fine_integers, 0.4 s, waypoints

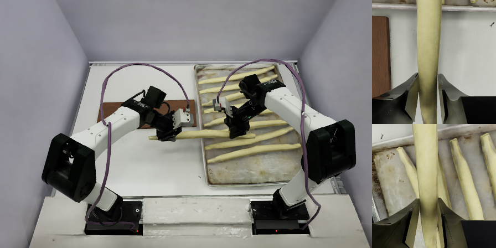R 270 -137 126, -12 57 -81, 98 -8 -20, 26. L 268 83 113, 5 -65 -76, -100 -9 2, 27. Camera -109 45 859, 50 -1 -87, -1 -100 1
26999,-13690,12617,-19472,-16799,-3993,2615,26760,8307,11287,19014,-17176,6876,2698

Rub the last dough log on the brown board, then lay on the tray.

27001,-19095,12526,-18635,-19476,-4417,2006,23870,2693,13272,20059,-16048,7312,1926
